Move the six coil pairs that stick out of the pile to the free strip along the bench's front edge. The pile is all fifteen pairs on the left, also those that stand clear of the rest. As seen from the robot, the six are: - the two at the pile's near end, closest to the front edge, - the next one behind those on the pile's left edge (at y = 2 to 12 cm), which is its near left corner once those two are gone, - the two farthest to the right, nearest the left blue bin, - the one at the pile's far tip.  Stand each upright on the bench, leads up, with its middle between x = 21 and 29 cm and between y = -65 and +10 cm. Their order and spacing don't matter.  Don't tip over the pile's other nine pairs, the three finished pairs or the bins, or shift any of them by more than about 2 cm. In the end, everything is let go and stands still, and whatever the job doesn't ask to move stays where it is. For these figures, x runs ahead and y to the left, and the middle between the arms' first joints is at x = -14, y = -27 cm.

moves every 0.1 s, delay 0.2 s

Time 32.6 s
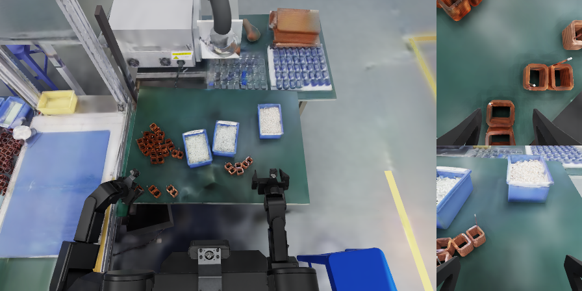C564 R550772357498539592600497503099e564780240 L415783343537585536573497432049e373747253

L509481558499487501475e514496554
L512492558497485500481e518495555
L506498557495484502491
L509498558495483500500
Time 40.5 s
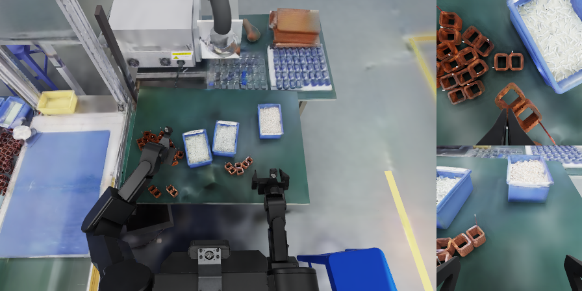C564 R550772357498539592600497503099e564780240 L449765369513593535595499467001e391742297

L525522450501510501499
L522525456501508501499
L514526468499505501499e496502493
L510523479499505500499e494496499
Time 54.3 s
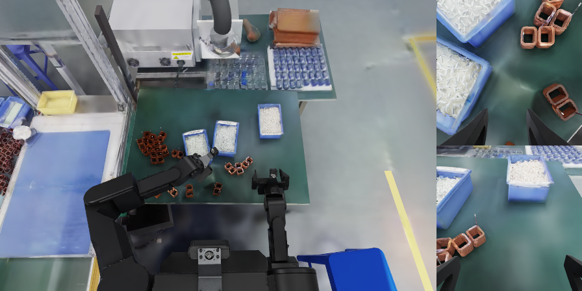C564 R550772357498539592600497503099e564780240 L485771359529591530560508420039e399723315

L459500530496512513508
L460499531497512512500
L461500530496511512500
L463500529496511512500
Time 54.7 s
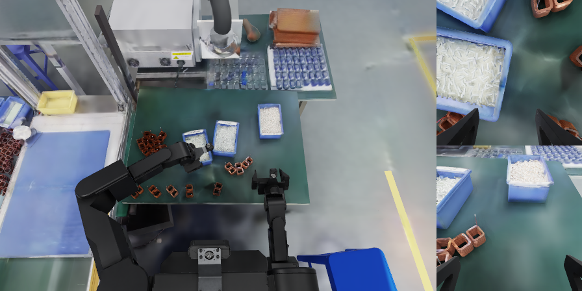C564 R550772357498539592600497503099e564780240 L474770366521596518535510407054e397711318

L467501529497512511500
L471502528496513511500
L469505529496512511500
L467507532497511511500
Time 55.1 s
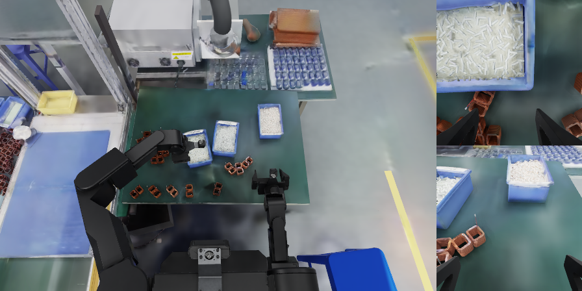C564 R550772357498539592600497503099e564780240 L462772373508599507510506401054e401704322

L470513528497508510500
L474519524498506508500
L484517514499502504500
L491512507499496501500
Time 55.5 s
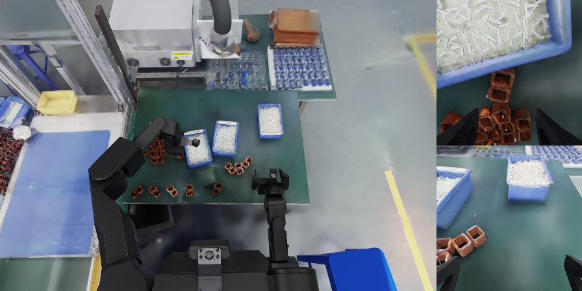C564 R550772357498539592600497503099e564780240 L452777382495600502488501401054e412700328

L493507502
L495505501
L497501501
L497500502
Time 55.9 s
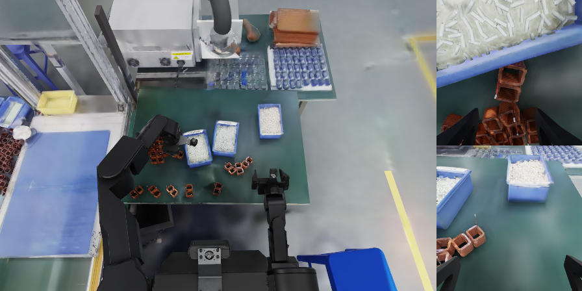C564 R550772357498539592600497503099e564780240 L449780384493600501488500401054e416701329

L497500501
L497500501
L498500501
L498500501
L498500501
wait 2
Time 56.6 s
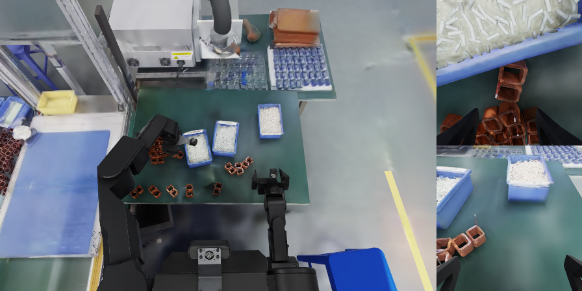C564 R550772357498539592600497503099e564780240 L449781385493600501489500401054e417701329

hold
L499504499500501500500
L499507499
L500516497500501500500
L500523497
L502523496
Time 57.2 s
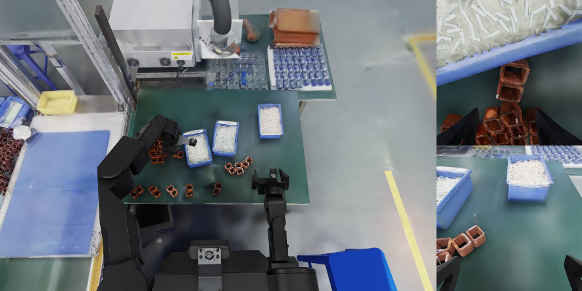C564 R550772357498539592600497503099e564780240 L448782385493600502488501401054e417702329

L502519497
L501512500
L500509500
L501505500499500501489
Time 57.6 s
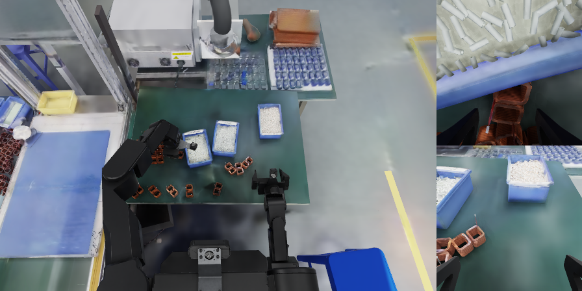C564 R550772357498539592600497503099e564780240 L448789384493600502487501401054e419705329

L501503499499500500489
L501502499500500500494
hold
L500501498
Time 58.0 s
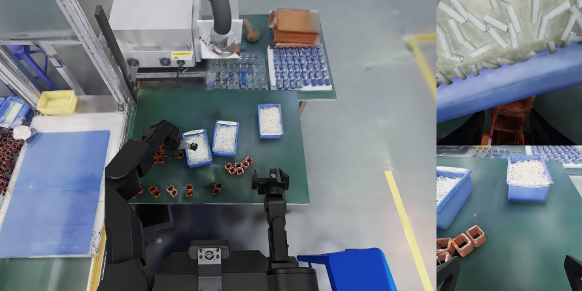C564 R550772357498539592600497503099e564780240 L449791385493600502488501401043e421706330

L500501498
L499501498500500500472
L499501499500500500472
L501501499500501499484
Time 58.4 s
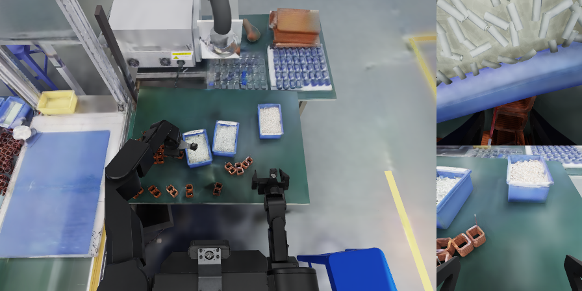C564 R550772357498539592600497503099e564780240 L448791385492600502488501401037e421706330

L501501499499501500485
L501501499499500500485
L500501499500500500485
L500499497
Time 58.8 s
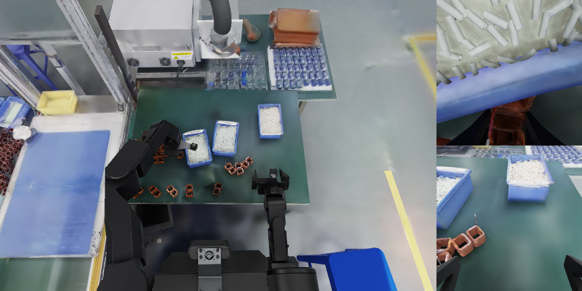C564 R550772357498539592600497503099e564780240 L448791385493600502487501401031e421706330

L499497495
L498490489
L493483484
L491477476501499499490
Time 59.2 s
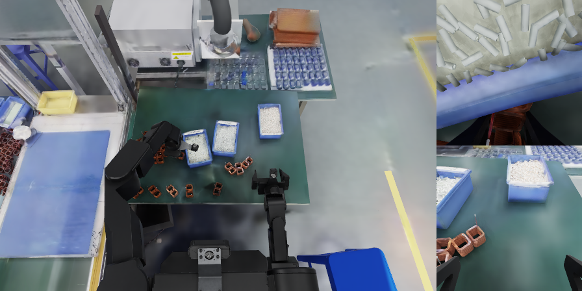C564 R550772357498539592600497503099e564780240 L449791383492600501487500401031e419706329

L495474470501498498490
L502475464501495498490
L506476460501490499490
L512480461501490499490
